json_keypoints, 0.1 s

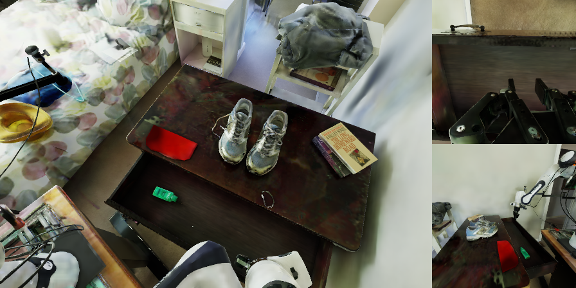R 427 -428 25, 14 -4 -99, -28 96 -8, 36. Camera 378 -298 709, 35 30 -89, 66 -75 1
{"arm": {"points": [410.0, -423.6, 143.3, 434.5, -454.9, 26.7, 419.1, -401.5, 22.4]}}

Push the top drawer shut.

{"arm": {"points": [371.1, -432.6, 137.7, 403.7, -467.6, 24.1, 388.1, -414.4, 17.0]}}
